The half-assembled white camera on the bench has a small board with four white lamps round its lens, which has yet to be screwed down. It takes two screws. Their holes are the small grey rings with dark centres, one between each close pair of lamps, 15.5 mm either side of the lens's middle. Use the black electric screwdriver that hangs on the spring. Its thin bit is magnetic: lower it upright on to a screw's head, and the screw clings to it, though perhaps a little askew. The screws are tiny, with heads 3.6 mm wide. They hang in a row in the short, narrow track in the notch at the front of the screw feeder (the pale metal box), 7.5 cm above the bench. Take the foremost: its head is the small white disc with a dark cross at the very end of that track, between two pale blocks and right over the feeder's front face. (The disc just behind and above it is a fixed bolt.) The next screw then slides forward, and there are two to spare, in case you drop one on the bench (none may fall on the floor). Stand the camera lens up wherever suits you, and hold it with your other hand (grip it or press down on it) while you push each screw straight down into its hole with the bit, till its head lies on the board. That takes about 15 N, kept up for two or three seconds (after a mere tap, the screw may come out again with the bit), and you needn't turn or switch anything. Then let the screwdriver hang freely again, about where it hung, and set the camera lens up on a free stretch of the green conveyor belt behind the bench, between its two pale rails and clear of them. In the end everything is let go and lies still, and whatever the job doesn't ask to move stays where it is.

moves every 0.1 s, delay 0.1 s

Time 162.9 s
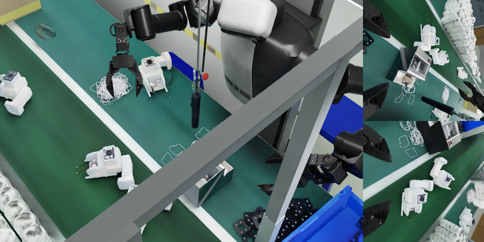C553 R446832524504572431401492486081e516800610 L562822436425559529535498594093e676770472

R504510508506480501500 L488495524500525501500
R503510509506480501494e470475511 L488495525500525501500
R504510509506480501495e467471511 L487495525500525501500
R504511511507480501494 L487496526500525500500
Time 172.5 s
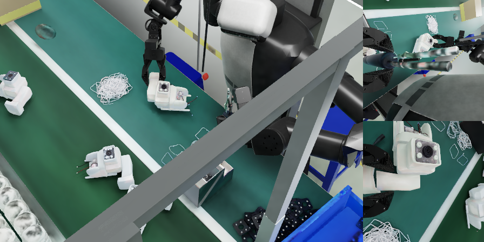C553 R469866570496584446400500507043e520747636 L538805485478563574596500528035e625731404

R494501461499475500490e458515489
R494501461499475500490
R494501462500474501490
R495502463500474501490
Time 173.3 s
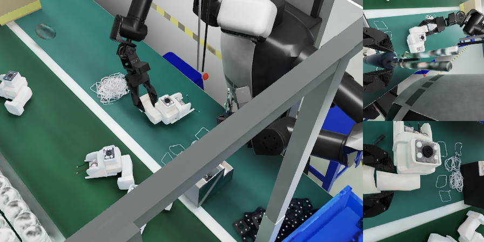C553 R466867539534583456422500438043e479751616 L538805485478563574596500528035e625731404

R495503467501476501490
R495504469501477501490
R498510480501484500490
R497516489501492500490
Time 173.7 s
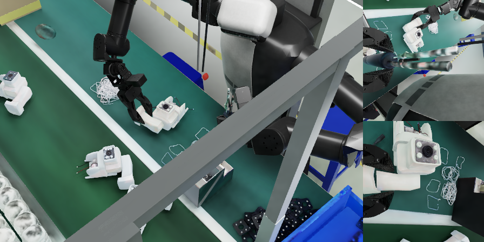C553 R465868525546583469446499416043e462750594 L538805485478563574596500528035e625731404

R500515500501497500490
R500509501
R500505501
R500505501
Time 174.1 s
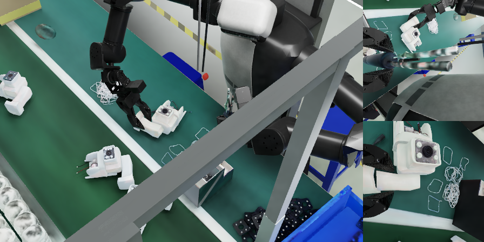C553 R464873524547584472450499413043e458752587 L538805485478563574596500528035e625731404

R500503501
hold
hold
hold
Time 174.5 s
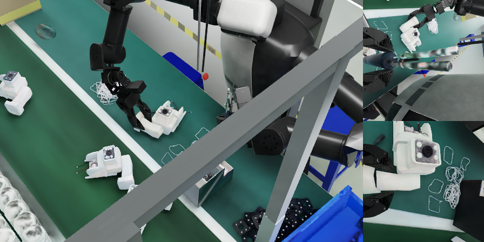C553 R464874524547584472450499413043e458753586 L538805485478563574596500528035e625731404

L500500497
L499500494
L497501492
L496502493
L498504496
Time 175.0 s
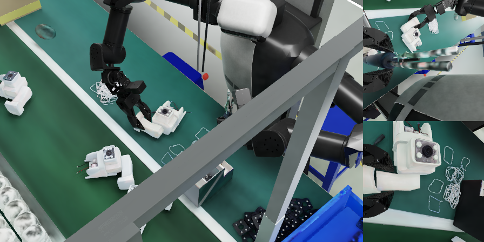C553 R464874524547584472450499413043e458753586 L538806483478563574596500528035e626731404

L499505498
L500505499
L499504499
L499503500
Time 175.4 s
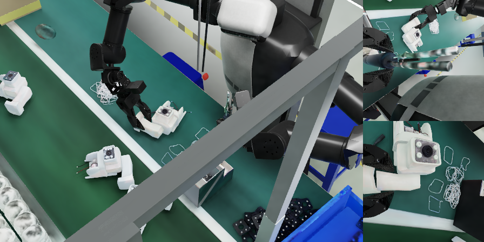C553 R464874524547584472450499413043e458753586 L538807483478563574596500528035e626732404

L499502500
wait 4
L499499498
L498498498
L499499499
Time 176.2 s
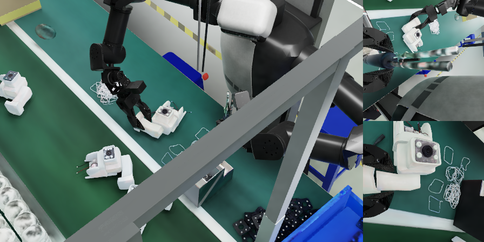C553 R464874524547584472450499413043e458753586 L537808482478563574596500528035e625732404

L499500500
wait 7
L500500500
L500501500
L500502500
L500502500
L500502500
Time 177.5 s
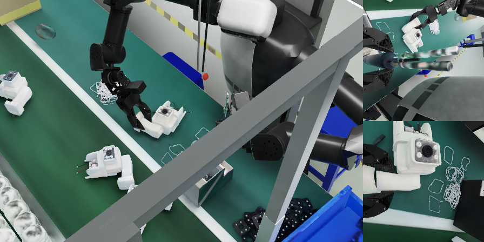C553 R464874524547584472450499413043e458753586 L537808482478563574596500528035e625732404

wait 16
L500499500
L500498500
L500498500
L500498501
L500497501
L500497501
L500497500
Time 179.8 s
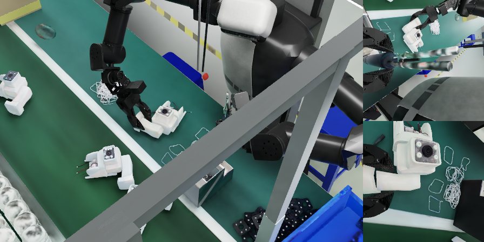C553 R464874524547584472450499413043e458753586 L537808482478564574596500528035e625732404

L500497500
L500497501
L500498501
hold
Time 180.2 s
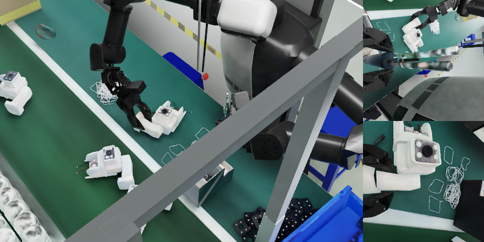C553 R464874524547584472450499413043e458753586 L537807482478564574596500528035e625732404

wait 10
L500501501
L500503501
L500504501
L501504500
L500504499
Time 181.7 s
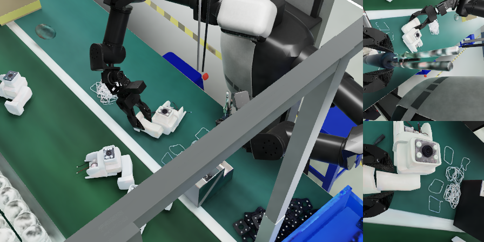C553 R464874524547584472450499413043e458753586 L537808483478563574596500528035e625732404

L500503499
L500504499
L500503499
L501503499
L501503498
L501503498
L500502499
L500502499
L500502499
L500502499
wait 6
L500500500
L500499500
hold
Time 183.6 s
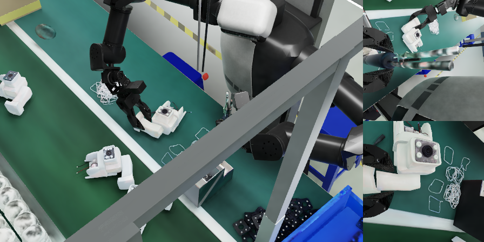C553 R464874524547584472450499413043e458753586 L537808483478563574596500528035e625732404

L500498501
L500498501
L500497501
L500497502
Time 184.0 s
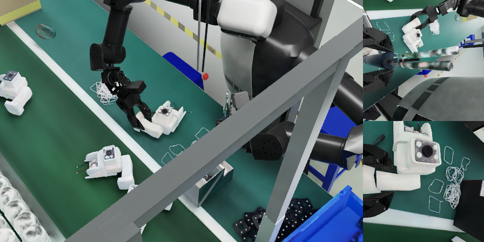C553 R464874524547584472450499413043e458753586 L537808483478563574596500529035e625732404

L500496502
L500496502
L500495502
L500495502
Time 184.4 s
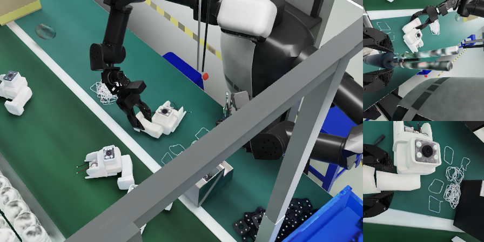C553 R464874524547584472450499413043e458753586 L537808482478564574596500529035e625732404

L499495502
L499495502
L499495502
L500495502
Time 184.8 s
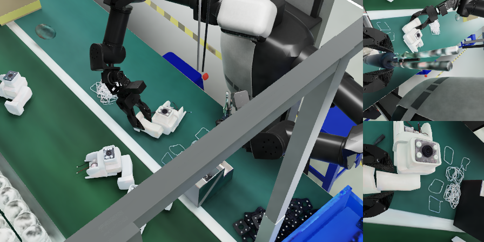C553 R464874524547584472450499413043e458753586 L537807482478564574596500529035e625732404

L500495502
L500493503
L499492503
L499490502
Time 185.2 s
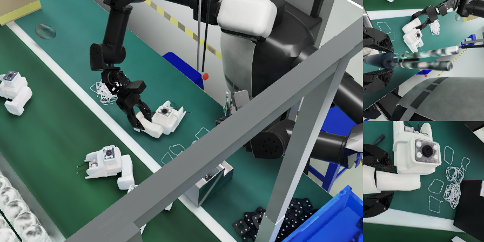C553 R464874524547584472450499413043e458753586 L537807482478564574596499529035e625731404

L500489502
L500491502
L499494502
L499496502
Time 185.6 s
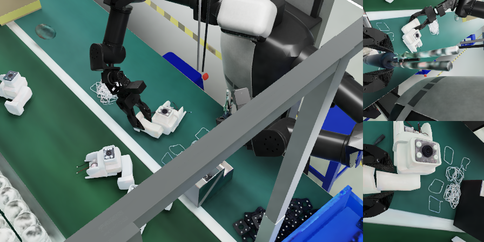C553 R464874524547584472450499413043e458753586 L537804482478564574596500529035e626731404

L499496502
L500497502
L500497502
L500497502
L500498502
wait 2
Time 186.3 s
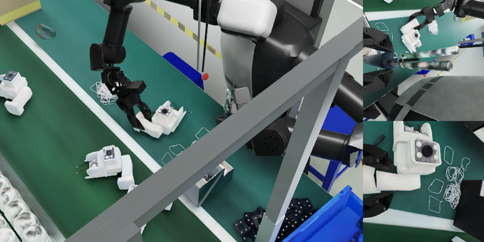C553 R464874524547584472450499413043e458753586 L537804483478564574596500528035e625730404

hold
L494493506
L488486511
L479483519
L472483525
L466487531
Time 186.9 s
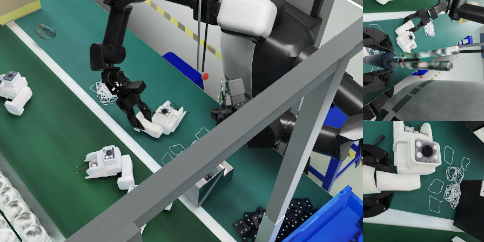C553 R464874524547584472450499413043e458753586 L531798489477563575596499529035e616725404

L462490535500501500490
L460492538
L460491538
L460491539
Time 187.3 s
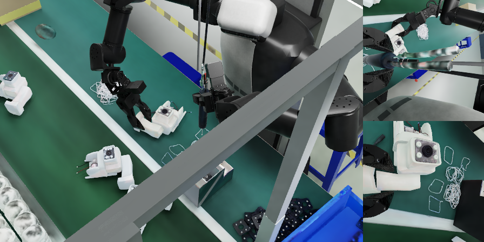C553 R464874524547584472450499413043e458753586 L516793502478563575596499530035e593716407

L459491539
L461496537
L463499535501501501490
L466504532
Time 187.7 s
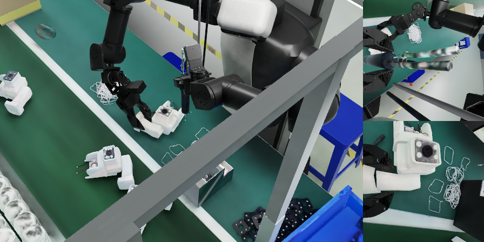C553 R464874524547584472450499413043e458753586 L500791517478562575596499529035e572714416

L468508531
L474508526
L480507521
L489504510e487511506
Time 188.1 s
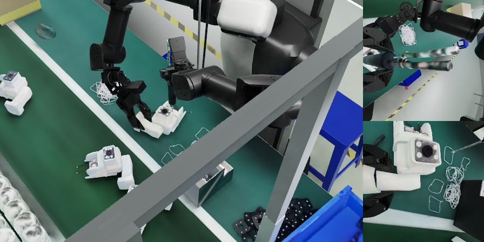C553 R464874524547584472450499413043e458753586 L489793528478562576596499528035e559716423

L495502503e495509500
hold
L498499500
hold
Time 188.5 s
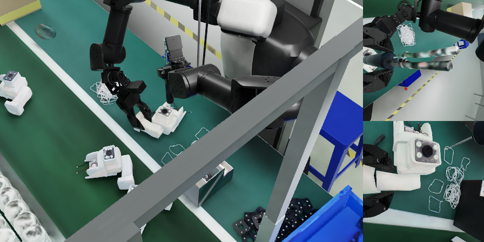C553 R464874524547584472450499413043e458753586 L487794530478562576596499528035e556719424

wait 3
Le499513494
Le499527489
Le499535488
L500498501e499538490
Le499542491
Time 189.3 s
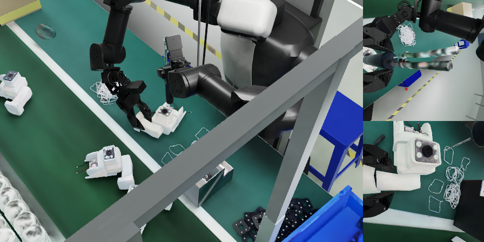C553 R464874524547584472450499413043e458753586 L487794530478562575596499528035e556728421

Le499546493
L498499498e499536496
L497499497
L497501495
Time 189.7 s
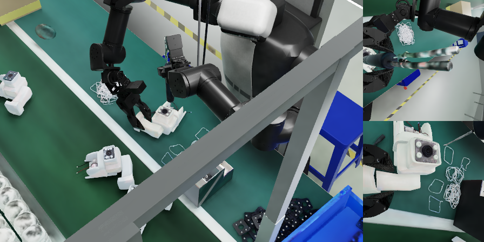C553 R464874524547584472450499413043e458753586 L487793531479561576596499527035e555738420

L497502495
L499502497
hold
hold
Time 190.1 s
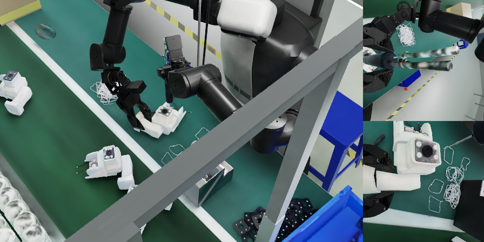C553 R464874524547584472450499413043e458753586 L487793530478562576596499528035e556740419

hold
hold
hold
hold
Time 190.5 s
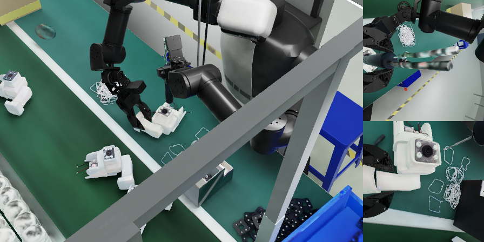C553 R464874524547584472450499413043e458753586 L487794530478562576596499528035e556741419

L498503501
L496505502
L496507502
L497508502
L499507502
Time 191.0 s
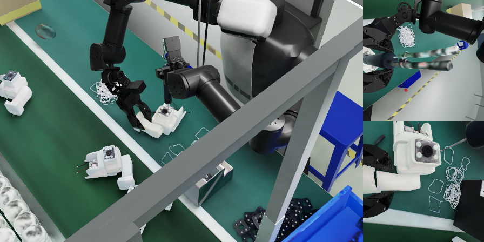C553 R464874524547584472450499413043e458753586 L485795530478562575596500528035e555742420

L500506502
L500505501
L500505501
L500504501
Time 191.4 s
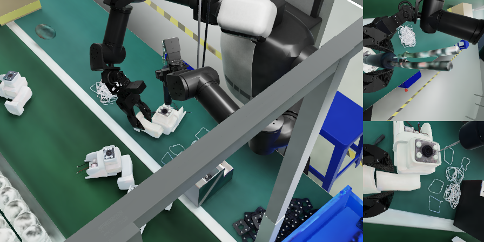C553 R464874524547584472450499413043e458753586 L485797530478562576596500528035e555743420

L500503501
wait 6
L499501500
hold
L500501499
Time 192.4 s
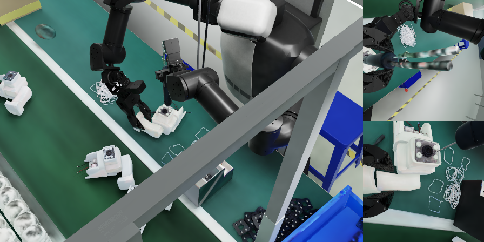C553 R464874524547584472450499413043e458753586 L485798531478562575596500528035e554744420

L500501500
L500502500
L500502500
L501502500
L500502500
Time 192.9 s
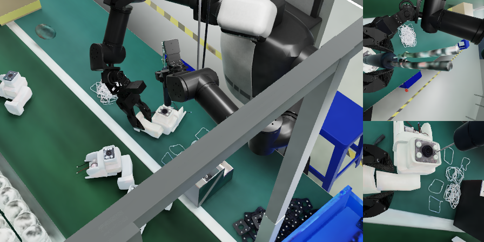C553 R464874524547584472450499413043e458753586 L485799530478562575596499528035e554744420

hold
L500502500
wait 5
L500500501
L500501501
L500502501
L500504500
L500506500
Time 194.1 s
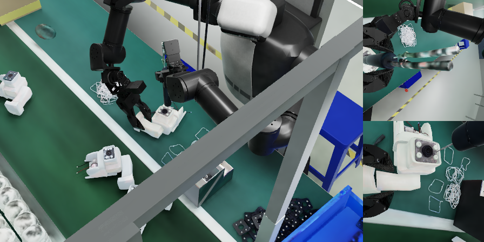C553 R464874524547584472450499413043e458753586 L485799531478561576596500528035e554745420

L500508499
L500510498
L501512497
L501514496
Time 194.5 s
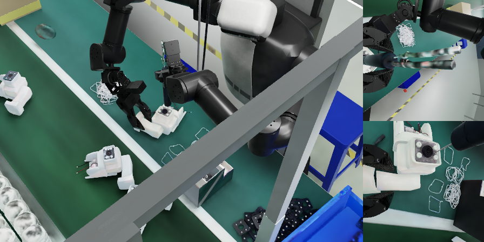C553 R464874524547584472450499413043e458753586 L484799532478560577596500528035e554746420

L501515496
L502517495497499498490
L502517494497499498490
L503516493497499498490
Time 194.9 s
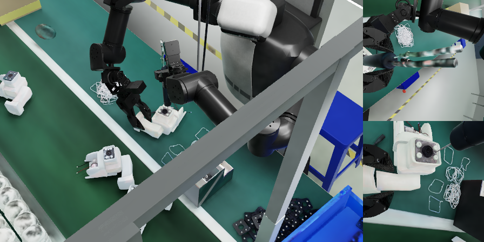C553 R464874524547584472450499413043e458753586 L484800533477559577596501528035e554746421

L503516493497499497490
L503516493497499497490
L503516493497499497490
L504516493497499497490
L504516493497499497490
L504516493497499497490
L504516493497499497490
L504516493497500497490
L504515493497500497490
L504515493497499497490
